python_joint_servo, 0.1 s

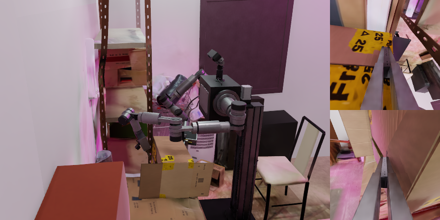R joints -40 96 -3 -94 -1 30 48, 257 216 198, 24 94 -25, 97 -22 9, 0. L joints 0 88 6 -30 72 -103 139, 443 196 167, -34 -7 -94, 20 -98 0, 0. Camera 527 1773 1033, -10 -93 -34, -99 11 0
right.servo_j([-0.706, 1.673, -0.051, -1.647, -0.023, 0.529, 0.841])
right.gripper.move(0.000)
left.servo_j([-0.003, 1.535, 0.101, -0.519, 1.250, -1.791, 2.430])
left.gripper.move(0.000)

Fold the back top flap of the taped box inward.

right.servo_j([-0.726, 1.647, -0.063, -1.692, -0.070, 0.546, 0.831])
left.servo_j([-0.020, 1.511, 0.095, -0.551, 1.254, -1.799, 2.404])
